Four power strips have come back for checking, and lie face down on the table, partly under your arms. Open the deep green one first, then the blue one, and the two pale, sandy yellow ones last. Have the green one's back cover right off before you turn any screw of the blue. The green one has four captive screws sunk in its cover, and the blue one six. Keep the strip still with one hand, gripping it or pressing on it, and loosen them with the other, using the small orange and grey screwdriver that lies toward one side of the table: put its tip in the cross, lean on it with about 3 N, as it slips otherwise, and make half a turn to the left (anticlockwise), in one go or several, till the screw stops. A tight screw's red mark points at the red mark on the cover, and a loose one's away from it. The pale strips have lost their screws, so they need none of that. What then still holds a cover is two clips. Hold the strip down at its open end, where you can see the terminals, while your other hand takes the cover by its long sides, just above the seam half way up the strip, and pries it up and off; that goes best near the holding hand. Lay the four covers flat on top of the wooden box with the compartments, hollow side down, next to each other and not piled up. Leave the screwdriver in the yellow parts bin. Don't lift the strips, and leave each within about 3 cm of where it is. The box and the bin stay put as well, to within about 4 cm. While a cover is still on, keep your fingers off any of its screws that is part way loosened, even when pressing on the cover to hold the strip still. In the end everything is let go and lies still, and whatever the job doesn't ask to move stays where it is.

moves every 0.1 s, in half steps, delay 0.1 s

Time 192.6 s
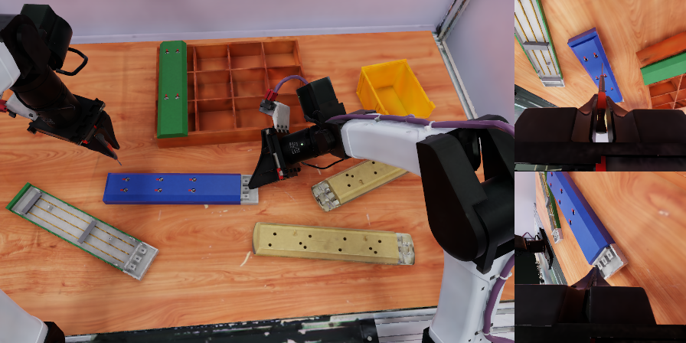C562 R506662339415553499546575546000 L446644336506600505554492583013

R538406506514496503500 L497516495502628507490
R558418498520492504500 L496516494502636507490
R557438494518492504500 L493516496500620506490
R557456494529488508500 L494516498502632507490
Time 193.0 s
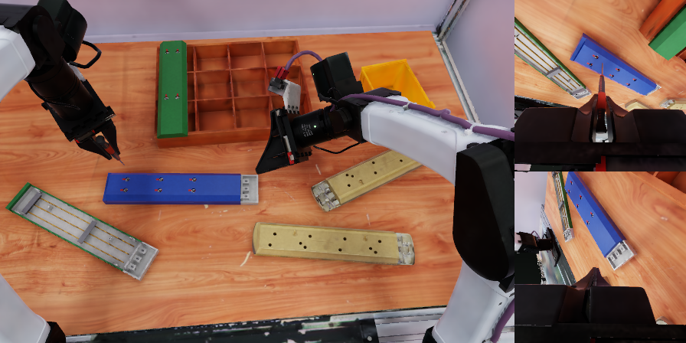C562 R512651341414552503545573551000 L446644334506600505589492546013

R550476489537484510500 L494516500502644507490
R551488485547480511540 L494516500504662508490
R554492489552478513540 L495516503504672508490
R551486498560478516540 L492518504506678506490
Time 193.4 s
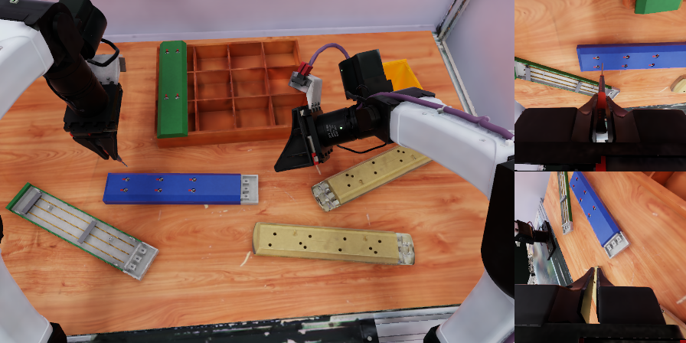C562 R521648338412547506539564566039 L444644331506600504595496470013

R549482504564476517513 L492516506506680506490
R547482503566476518509 L491516503506680506490
R546482501566476518500 L493512502506680506490
R542484499560478516500 L526498504509634492490
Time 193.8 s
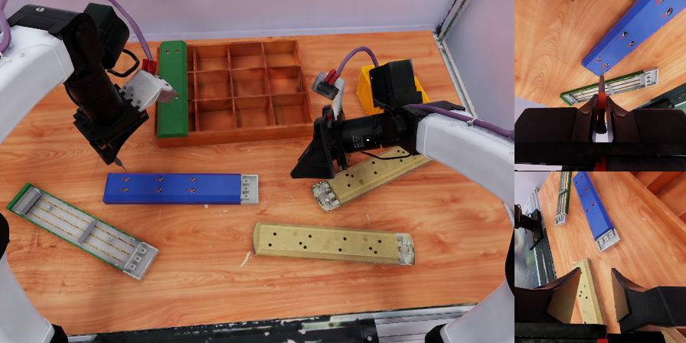C562 R529646337409539510529547583049 L440646330504600500544498410013

R536484499556480515500 L558490509507588479490
R532486500551480513500 L583490509502548469490
R518492497547482511500 L601488508496526461490
R505496497542484512500 L610490505493516458490
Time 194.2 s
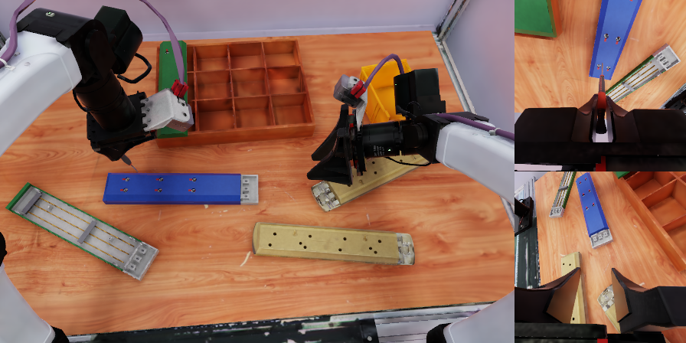C562 R534644337406533511521529593049 L449642333514599503518500402013

R496500494539484511500 L612500499487512458490
R477500501530488510500 L614510492482508458490
R460500508525492508500 L615512490480506458490
R446504509517494506500 L614510492481504456490
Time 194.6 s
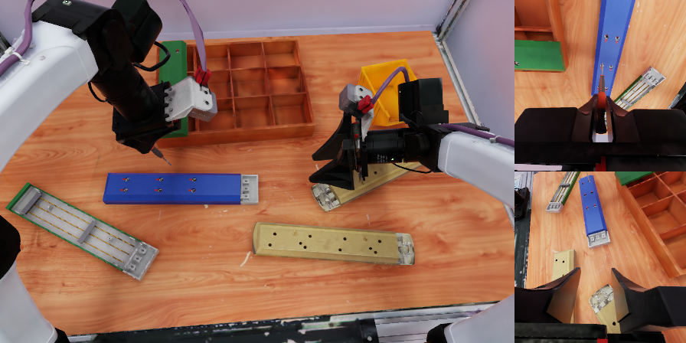C562 R532645336405528511517519597049 L463641333529596498512495401013

R454500506511496506500 L618510495481502456490
R470498509508498503500 L620510496482502454490
R491504509 L621512498484502454490
R497508508 L624512501484502453490
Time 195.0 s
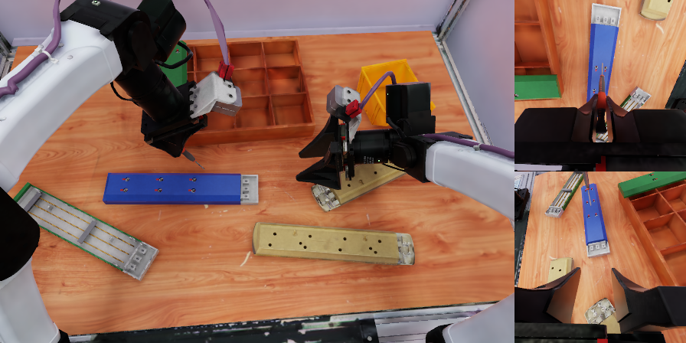C562 R527644337404525510514515598049 L475642331541591492510487401013

R497510503 L625512504485502451490
R497510501 L624510508487502449490
R497512501 L626514508487502449490
R498512499 L626514508487504449490
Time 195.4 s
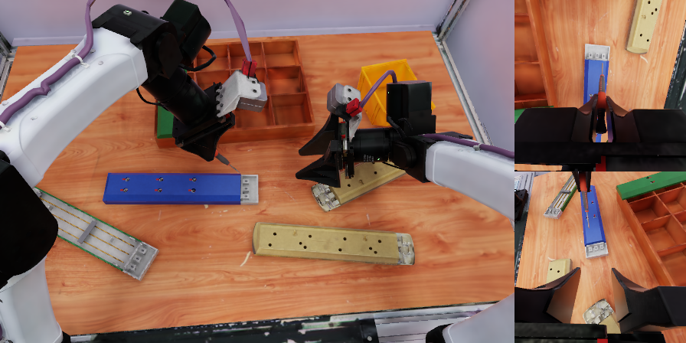C562 R527643337404525511514514598049 L490643331556582488507481402013

R498512499 L620518506487504451490
R499510497 L594518504488504460490
R501508498 L581516504489504465490
L570516500489504469490
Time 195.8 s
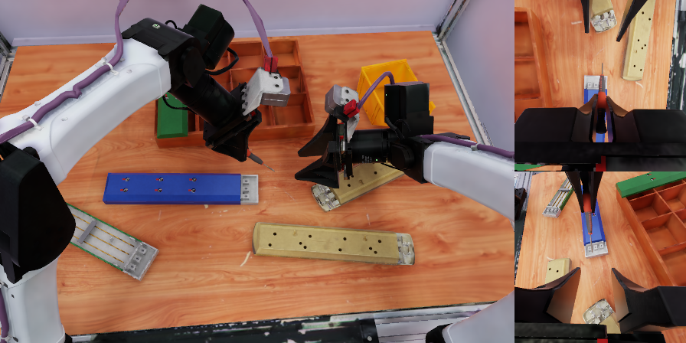C562 R527645337404526511515515598049 L503644332568572486503478402013

L566522499487504470490
L561526495488504473490
L552526494487504475490
L546522494489506477490
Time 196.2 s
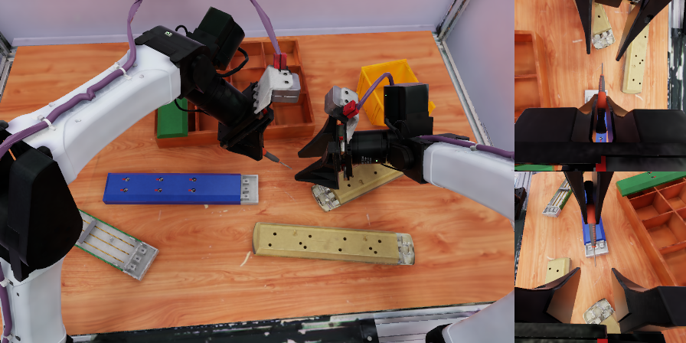C562 R527645337404526511515515598049 L510646332573567485502476403013

L543520498490506480490
L540520494490506480490
L540520494490506480490
L538516494492506480490
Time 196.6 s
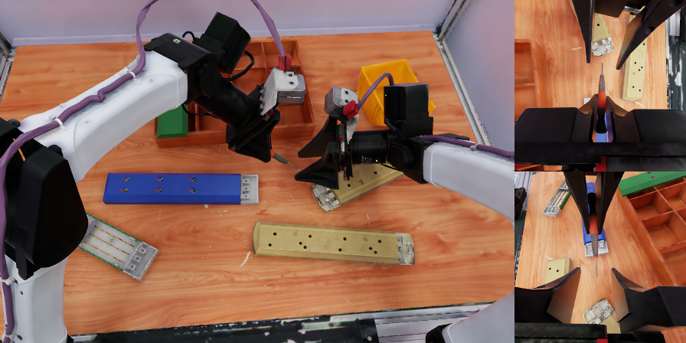C562 R527645337404526511515515598049 L513647333575564485501476403013

L532518494491506482490
L523520493490506486490
L520522492489506488490
L515522492491506489490
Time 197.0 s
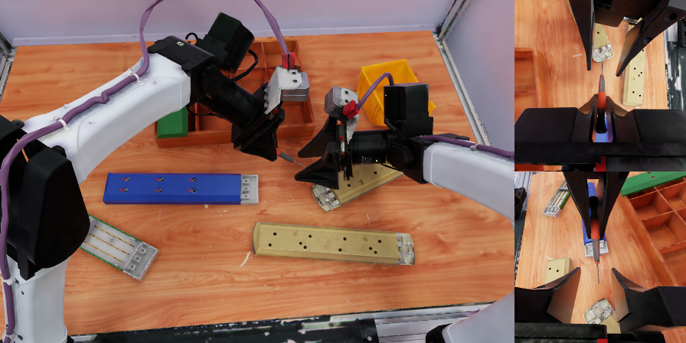C562 R527645337404526511515515598049 L515646333577562484500475403013

L515520492491506489490
L515518492491506489490
L513516492492506491490
L508510494494504492490
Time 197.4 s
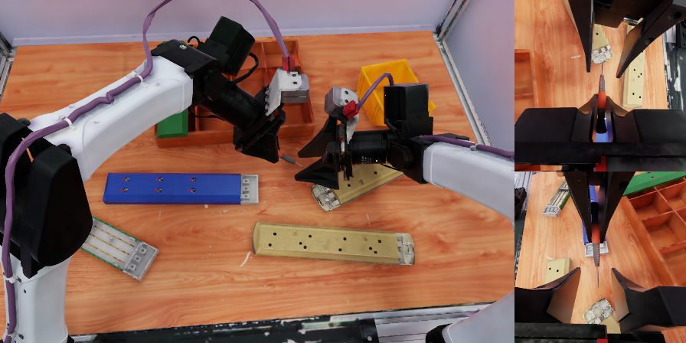C562 R527645337404526511515515598049 L516649332578560482498473404013

L506502496497504495490
L503494497
L502494501
L499496502
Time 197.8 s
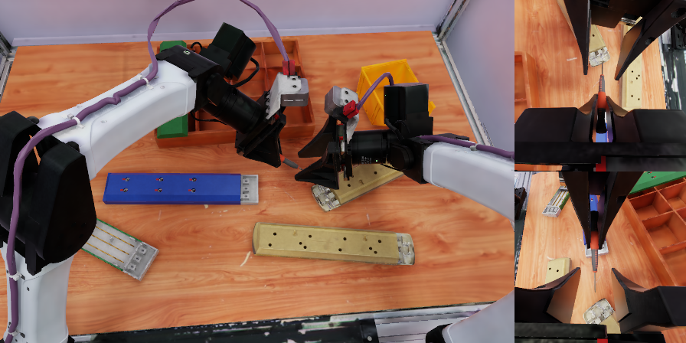C562 R527645337404526511515515598049 L517649331579558479496471404013

L499496504
L499496504
L499496504
L499496504
L499496502
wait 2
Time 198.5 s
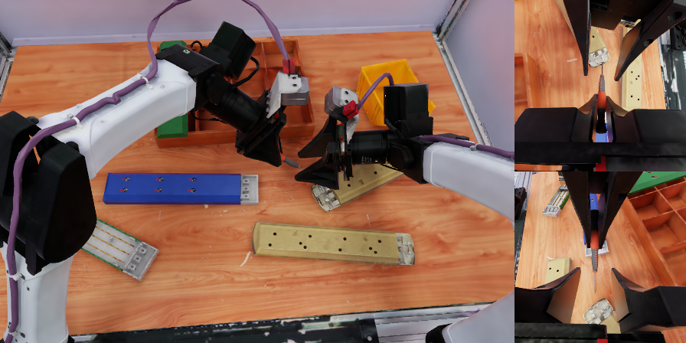C562 R527645337404527511515515598049 L517649332579557480496471404013

hold
hold
R496498501
R490498499
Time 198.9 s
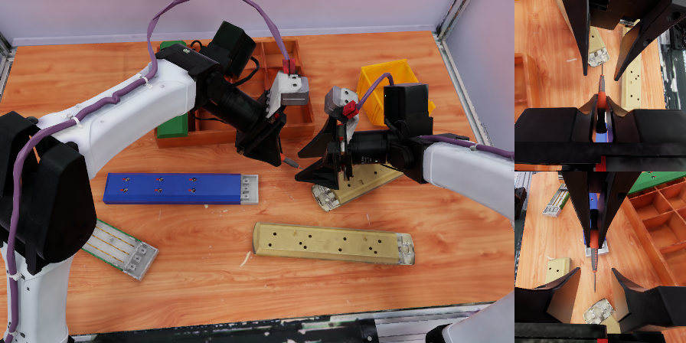C562 R527645337404527511515515598049 L517649331579558479496471404013

R485500499
R480500502
R480502502
R482504504
R484504505
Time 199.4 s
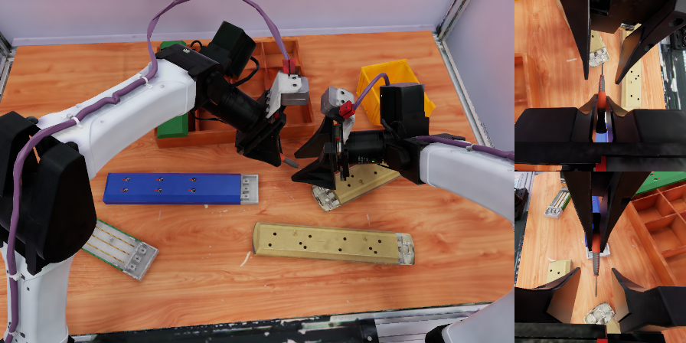C562 R525645337404526509513515598049 L517649331579558479496471404013

R488504504
R491504503
R494504504
R495506503
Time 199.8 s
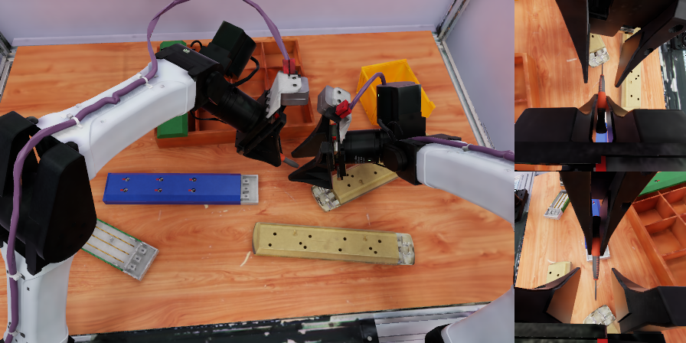C562 R524645337404526509513515598049 L517649331579558479496471404013

R495506503
R495506503
R496506501
R497504501
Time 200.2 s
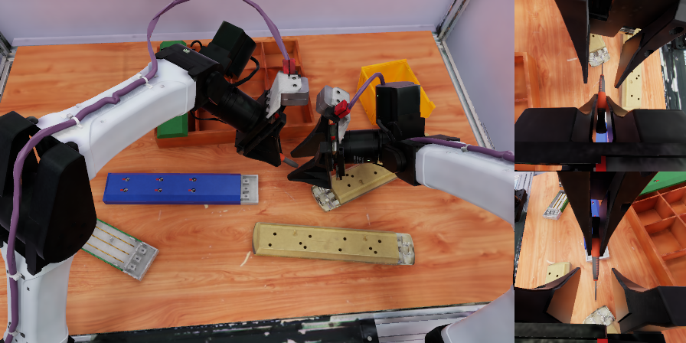C562 R523645337404526510514515598049 L517649332579558480496472404013

hold
hold
hold
hold
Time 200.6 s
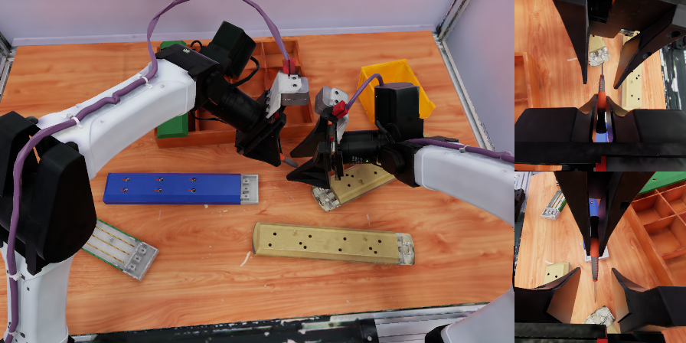C562 R523646337404526511515515598049 L517649332579558480496472404013

hold
R501500498498500499460
R501500498498500499460
R501500498498500499461
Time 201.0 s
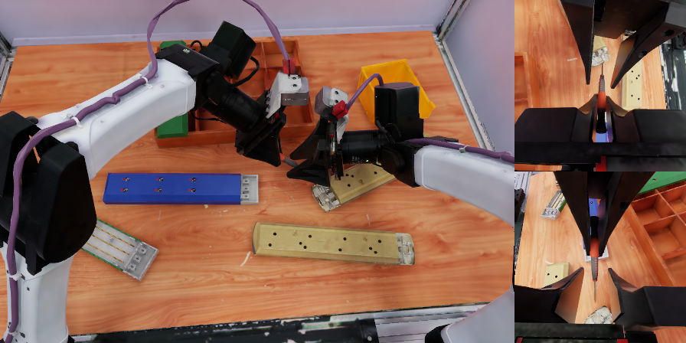C562 R523646337404526511515515598010 L517649332579558480496472404013

R501500498498500499489
R500500500500500500491
R500500500500500500492
R500500500500500500492
L500500500498500499527
L500500500498500499527
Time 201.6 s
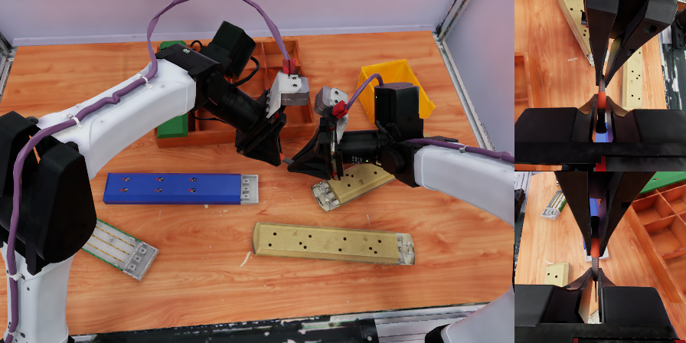C562 R523646337404527511515515598009 L517649332579558480496472404014

L500500500498500499525
hold
hold
hold
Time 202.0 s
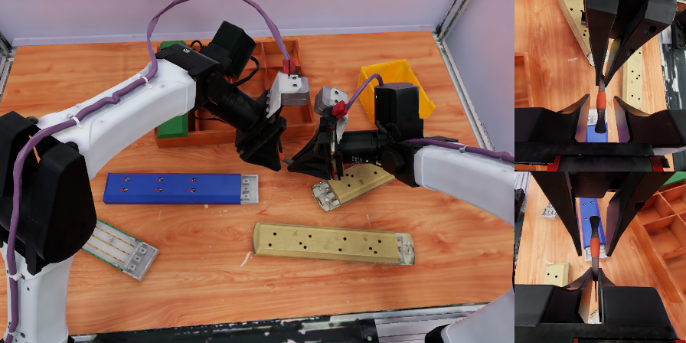C562 R523646337404527511515515598009 L517649332579558480496472404039

hold
L476486503
L451470509501500498500
L435458512
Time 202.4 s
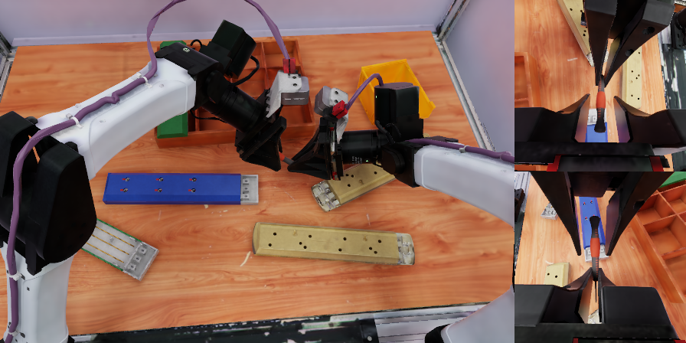C562 R523646337404527511515515598009 L515648332578558479496471404039

L420478505511496491540
L418494492520496484540
L434502478525498481533
R524492516496506494492 L452506486534500475506
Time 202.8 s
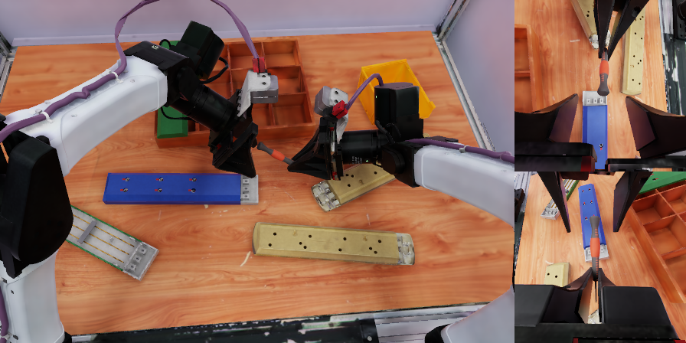C562 R523646337404527511515515598009 L501651330580558484500473404081

R548484533494514487492 L464512501541498472500
R570474551494520481492 L461526497541498472500
R583468566497526478492 L466532501538496475500
R590472564496526475492 L478528509538498475500
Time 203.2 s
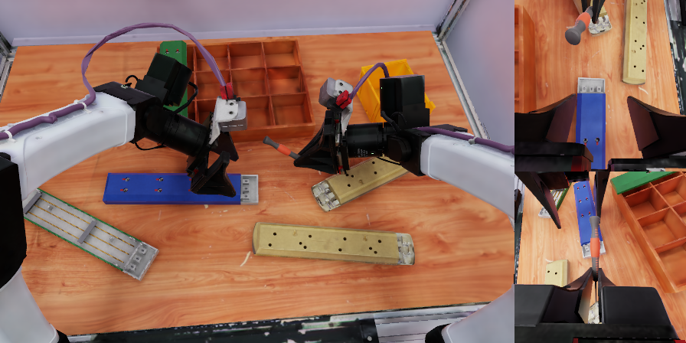C562 R529643343407533516523517596009 L494659327584553491501482402082

R589480555492526474492 L487530513537498477500
R590486553490524473492 L501530511532500481500
R592490554490526473492 L510528514526500485500
R594492554490526473492 L518524516521500488500
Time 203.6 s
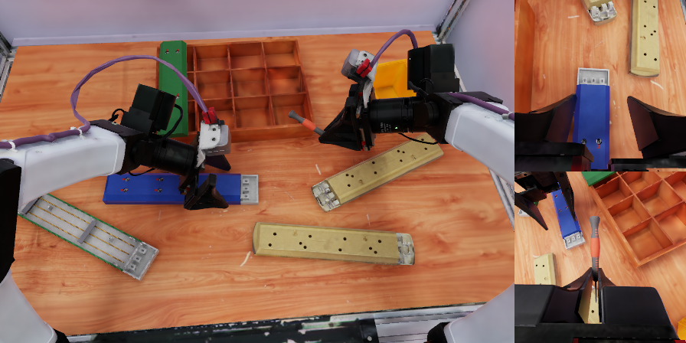C562 R541639352414543526536517592009 L493666327588548497501492400082

R594494553491526472492 L515520511513502492500
R595492555491526472492 L508522501504500495500
R595492555491526472492 L504514493
R598494554491526472492 L503508491
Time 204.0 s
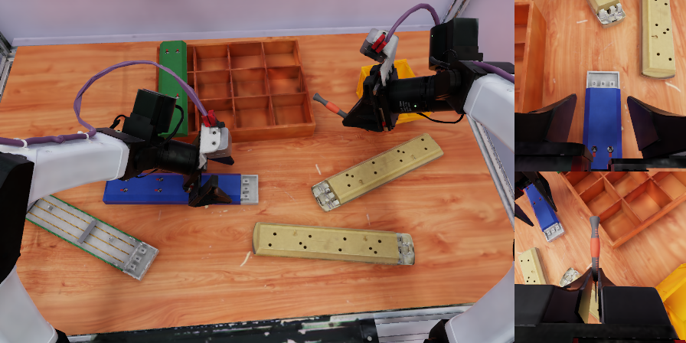C562 R553638361423555534549516585009 L494668331589546501501499400082

R599498552491526472492 L503508486
R599498552491526472492 L501510484
R601502553491526472492 L501508485
R601502553492528472492 L503502492
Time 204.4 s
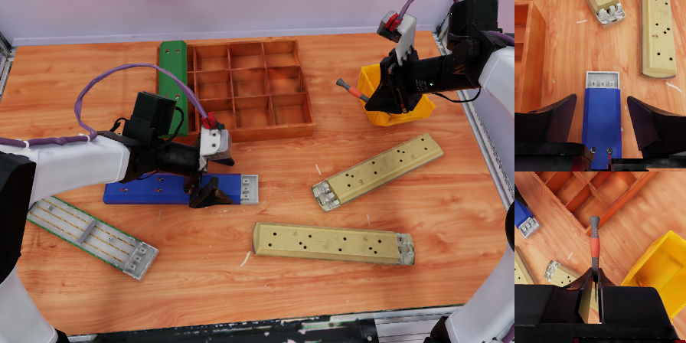C562 R565638369435565539561514578009 L494669329589546500501498400082

R602504553492528472492
R601510551491528472492
R600514554489528471492
R592516546486526472492
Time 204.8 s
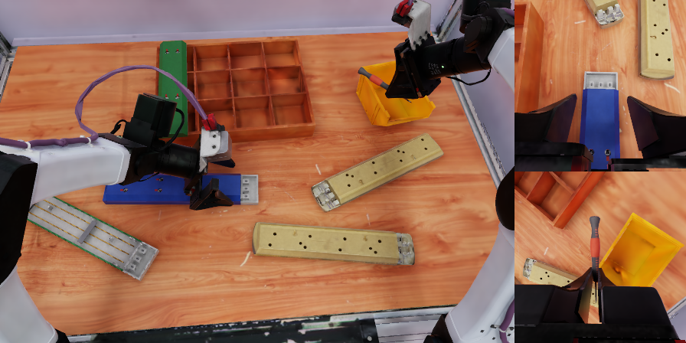C562 R578641380451575543572507569009 L495669329589545500501498400082

R577538536479522470492
R563554527472520465492
R544546513475514473492
R531550502473510474492
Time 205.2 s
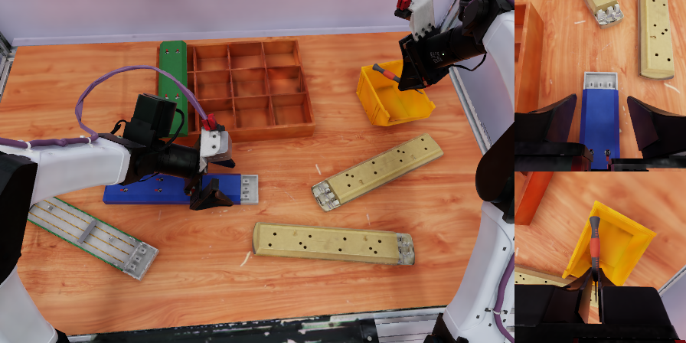C562 R586649387464584540577503564009 L495669329589545500501498400082

R515544494472506476492
R508534503476504477492
R503530499479504480492
R506528483483504488492
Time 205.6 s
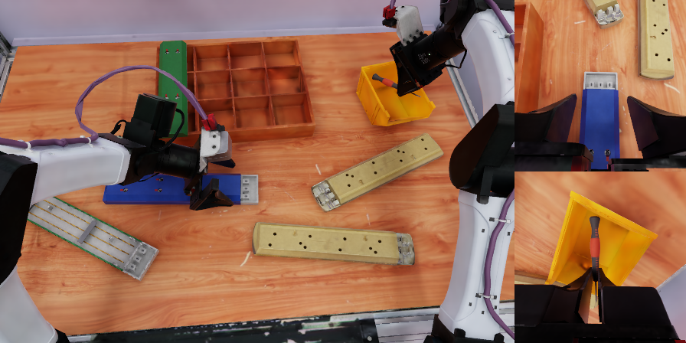C562 R586656390472591531578502563009 L495669329589545500501498400082

R511522479488504492492
R512512483493504496492
R513494498504504495492
R513480513512504496492
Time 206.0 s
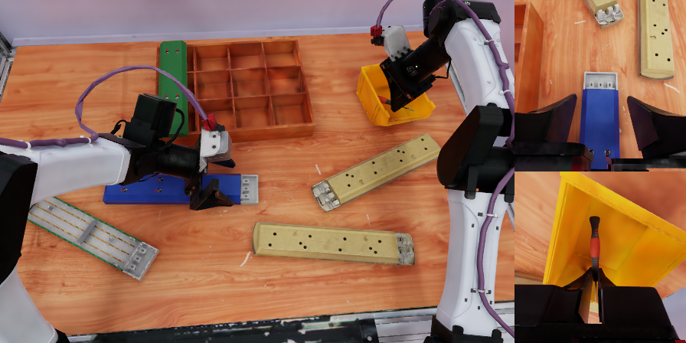C562 R585665386474594521578508562009 L495669329589545500501498400082

R513480513512504496492
R511476516514504496492
R511478516512504496492
R511480516512504496492
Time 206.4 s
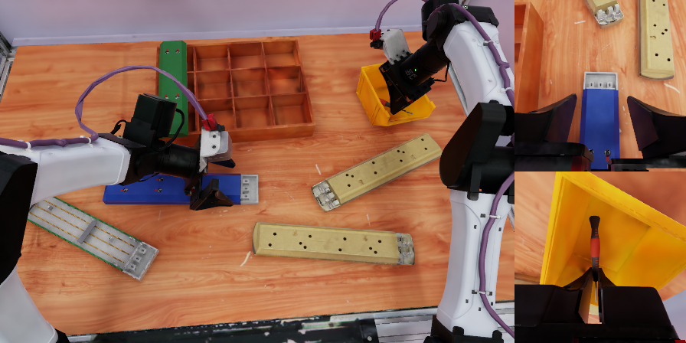C562 R585666385474594521578507562009 L495669329589545500501498400082

R511480516511504497492
R511480516511504497492
R511480516511504497492
R511480516509502497492
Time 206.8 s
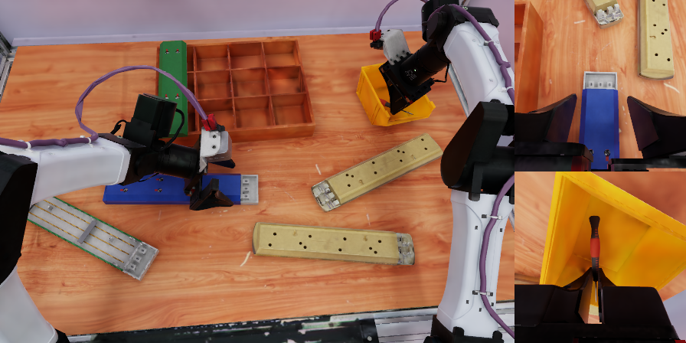C562 R585666385474594522578507562009 L495669329589545500501498400082

R511480516509502497492
R511480516509502497492
R511480516509502497492
R511480516509502497492
